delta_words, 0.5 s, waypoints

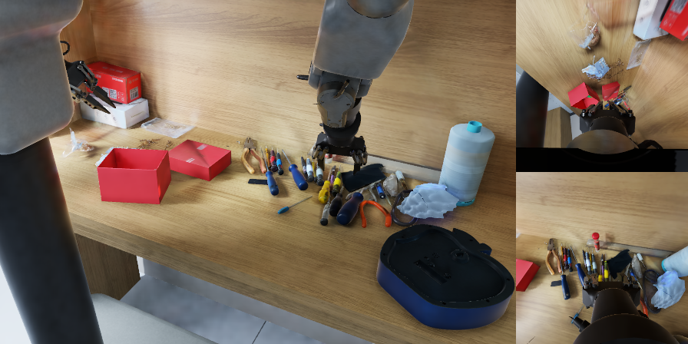R 175 492 830, 13 87 48, 97 -1 -25, 64. L -335 392 935, 76 64 -11, 44 -38 81, 20. Camera 541, 0 51 86, 100 0 0

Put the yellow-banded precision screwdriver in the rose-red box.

R right 6 down 14 away 23 tipnear 2 tipleft 1 close 33 L right 0 tipaway 0 open 1
